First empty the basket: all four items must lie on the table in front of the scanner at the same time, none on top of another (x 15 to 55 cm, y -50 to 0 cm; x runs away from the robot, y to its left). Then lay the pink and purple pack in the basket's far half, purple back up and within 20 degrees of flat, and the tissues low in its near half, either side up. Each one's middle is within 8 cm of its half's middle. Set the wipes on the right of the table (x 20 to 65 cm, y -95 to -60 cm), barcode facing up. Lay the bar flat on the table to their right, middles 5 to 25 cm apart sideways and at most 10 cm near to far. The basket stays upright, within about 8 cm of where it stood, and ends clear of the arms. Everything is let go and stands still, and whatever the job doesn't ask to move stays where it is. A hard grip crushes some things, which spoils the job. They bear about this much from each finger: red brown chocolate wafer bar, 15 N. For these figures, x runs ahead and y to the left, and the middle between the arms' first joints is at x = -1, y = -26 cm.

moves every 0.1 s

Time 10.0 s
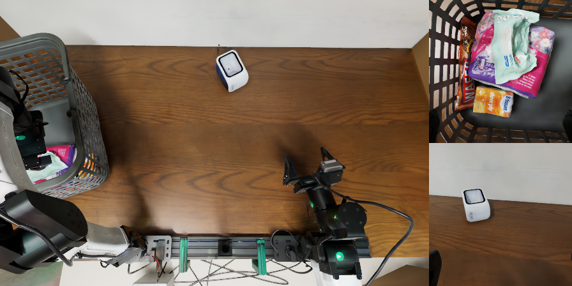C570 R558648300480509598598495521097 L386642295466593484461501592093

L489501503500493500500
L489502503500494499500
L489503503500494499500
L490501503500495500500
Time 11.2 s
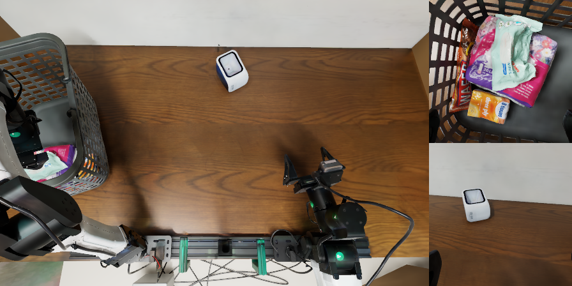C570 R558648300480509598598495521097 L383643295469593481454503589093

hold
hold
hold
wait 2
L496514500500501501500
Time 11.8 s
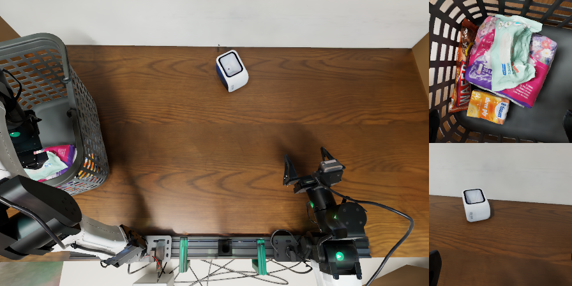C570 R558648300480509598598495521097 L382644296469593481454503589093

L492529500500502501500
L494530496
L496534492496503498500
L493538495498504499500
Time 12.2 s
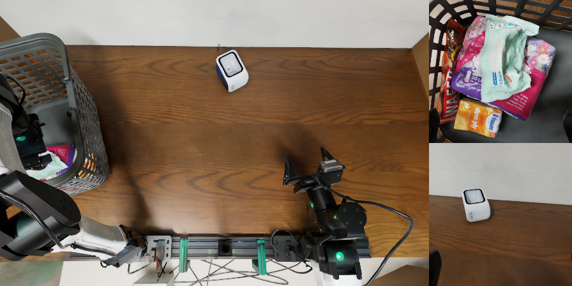C570 R558648300480509598598495521097 L379652297467593483453500588093

L493544494497505498500
L498534492496504497500
L500531492495504497500
L499528493497503498500
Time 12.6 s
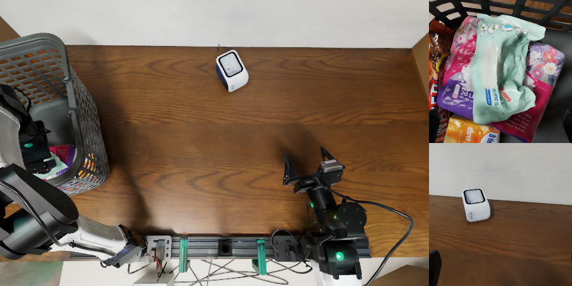C570 R558648300480509598598495521097 L376661296467593483455500589093

L499529492497503498500
L500526491496503497500
L501523492497503498500
L501520493497503498500
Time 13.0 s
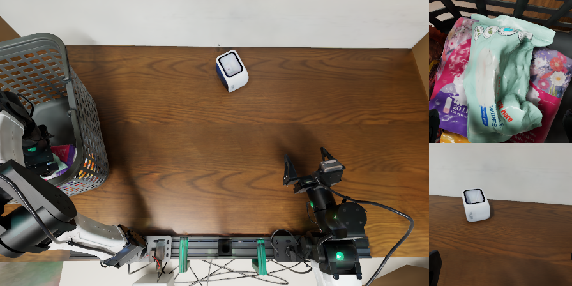C570 R558648300480509598598495521097 L374666296467593483455500589093

L502519493497502498500
L502518493497502498500
L502519493497502498500
L502518492497502498500
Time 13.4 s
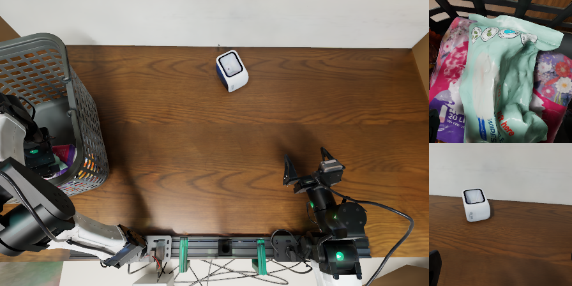C570 R558648300480509598598495521097 L373669295467593483455500589093

L502517493497502498500
L503514493497502498500
L504511494497503498500
L505510494498502498500
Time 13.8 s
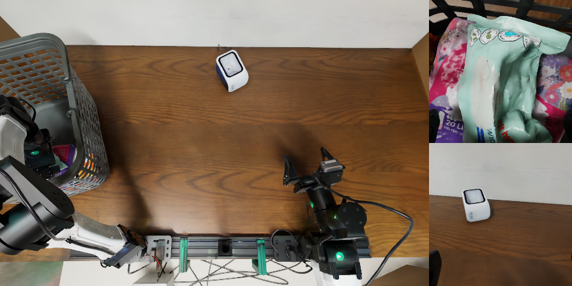C570 R558648300480509598598495521097 L373671295467593483455501589093

L505510494498502498500
L504507495
L502503498
hold
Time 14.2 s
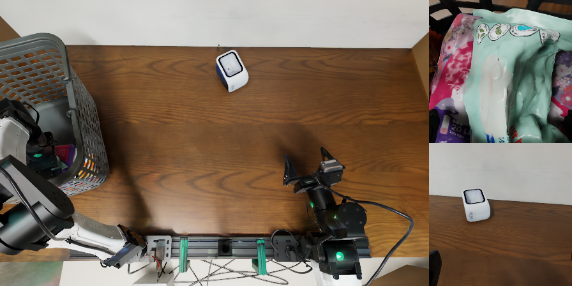C570 R558648300480509598598495521097 L374673293468593481457503590093

hold
hold
L500500500500500500495
L500500500500500500495
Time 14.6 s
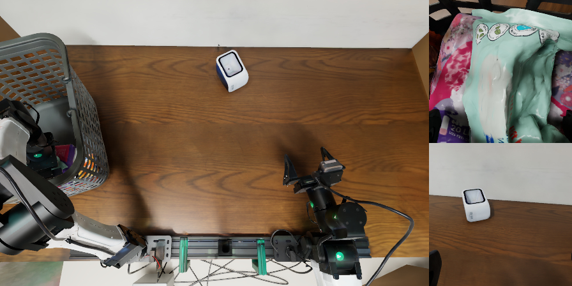C570 R558648300480509598598495521097 L374673293468593481457503590090

L500500500500500500492
L501500500500500500492
L501500500500500500492
L500499500500500500492
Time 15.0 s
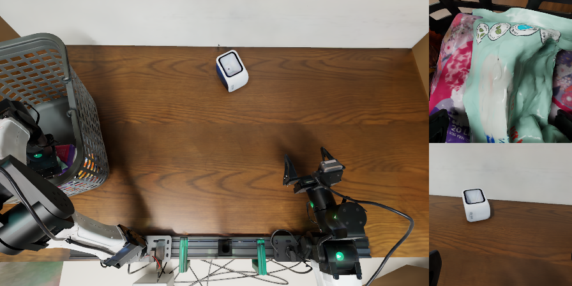C570 R558648300480509598598495521097 L374674293468593481457504590078

L500499500500500500492
L500499501500500500492
L500499501500500500492
L500499501500500500492
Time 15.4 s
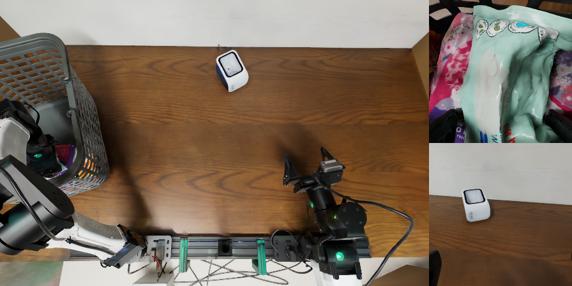C570 R558648300480509598598495521097 L374674293468593481457504590065

L500499501500500500492
L500499501500500500492
L500499501500500500492
L500499501500500500492
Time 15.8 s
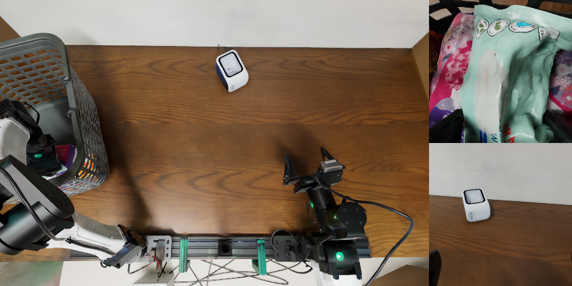C570 R558648300480509598598495521097 L374674293468593481457504590058

L499499501501500500492
L499499501501500500492
L500499501501500500495
L500499500500500500506
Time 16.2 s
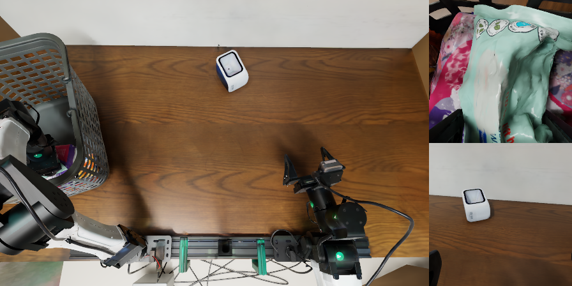C570 R558648300480509598598495521097 L374674293468593481457503590057

hold
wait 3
R496499501498498503494 L499484501
R491499502495495507494 L499469501
R491497502495495507500 L497467504
